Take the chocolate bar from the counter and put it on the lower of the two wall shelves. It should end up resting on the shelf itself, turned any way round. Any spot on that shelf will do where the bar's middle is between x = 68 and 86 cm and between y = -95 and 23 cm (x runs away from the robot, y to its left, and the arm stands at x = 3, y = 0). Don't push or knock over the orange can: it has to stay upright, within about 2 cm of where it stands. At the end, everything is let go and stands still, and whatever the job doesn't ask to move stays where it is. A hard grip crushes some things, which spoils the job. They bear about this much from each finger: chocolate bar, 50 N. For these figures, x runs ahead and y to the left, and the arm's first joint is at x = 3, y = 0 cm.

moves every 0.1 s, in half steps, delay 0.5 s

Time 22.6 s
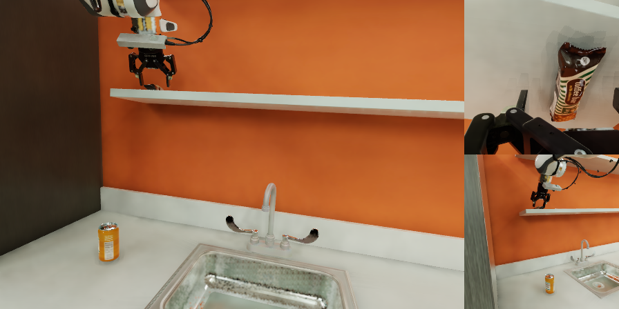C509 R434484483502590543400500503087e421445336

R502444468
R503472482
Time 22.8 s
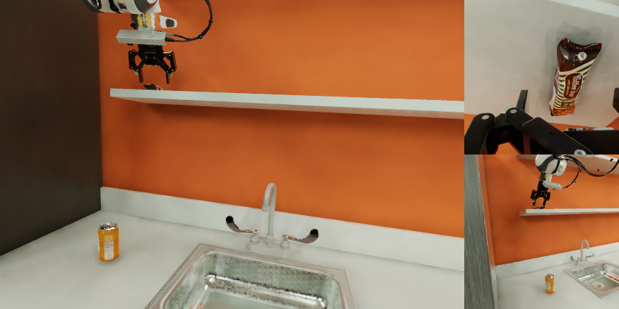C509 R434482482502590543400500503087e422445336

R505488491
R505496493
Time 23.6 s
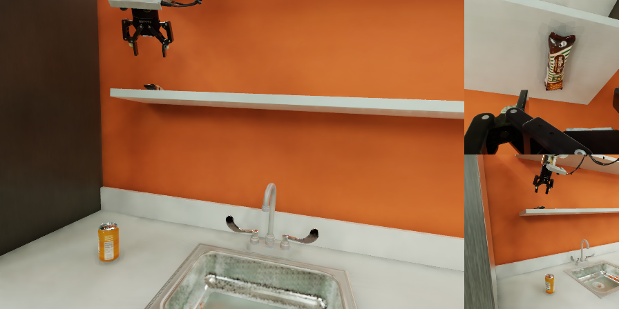C509 R433462472501590543400500503087e422442330

hold
hold
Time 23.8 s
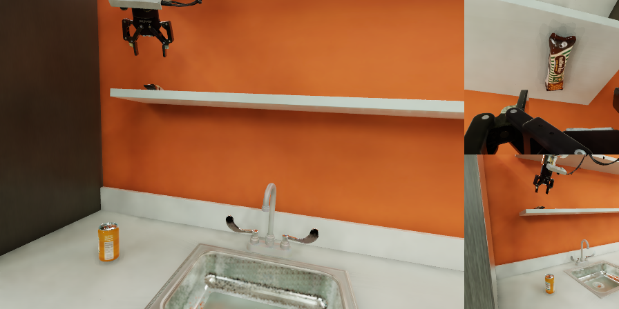C509 R434462472501590543400500503087e422442330

hold
hold
hold
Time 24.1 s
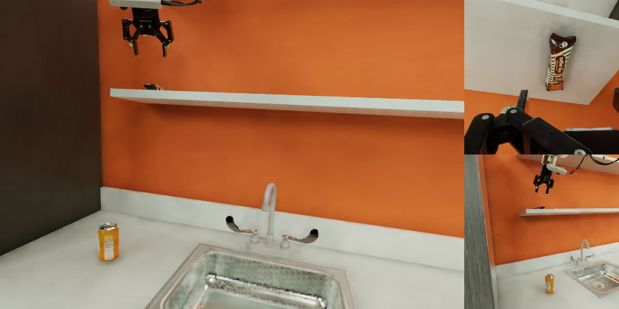C509 R434462472501590543400500503087e422442330

hold
hold
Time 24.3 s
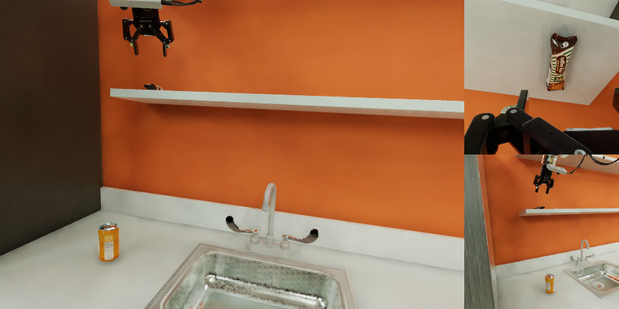C509 R434462472502590543400500503087e422442330

hold
hold
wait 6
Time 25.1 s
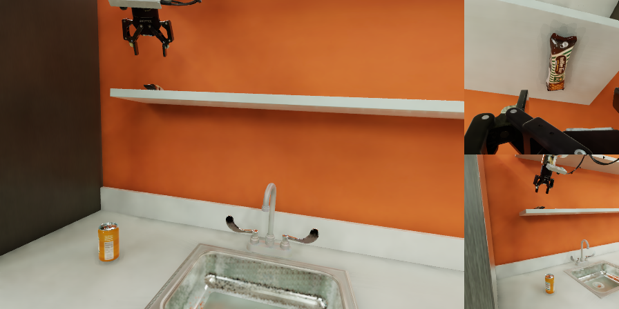C509 R434462472502590543400500503087e422442330

done
